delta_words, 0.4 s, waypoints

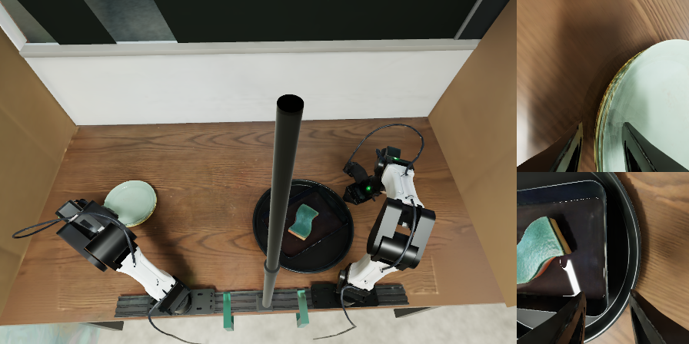R 318 870 467, -31 93 19, 84 18 51, 34. L -524 963 423, -18 81 55, 58 -36 73, 32. Camera 998, 1 84 54, 100 -1 0

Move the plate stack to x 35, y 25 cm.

R right 0 close 1 L left 8 up 53 near 12 tipaway 0 open 1
